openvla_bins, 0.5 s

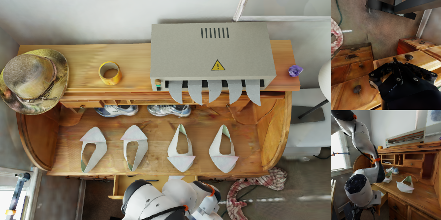R 138 526 1284, -28 6 96, -96 -13 -27, 0. Camera 1435, -2 -34 -94

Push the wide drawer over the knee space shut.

128 83 146 173 133 142 1
